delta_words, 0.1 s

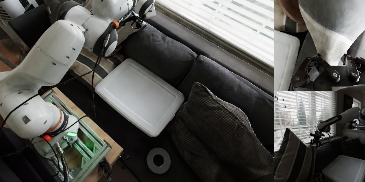R 23 719 900, -16 95 29, 39 -21 90, 58. Camera 1119, 0 89 45, 100 0 0

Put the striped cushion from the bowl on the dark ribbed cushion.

R right 2 down 3 ccw 1 tipright 2 close 41
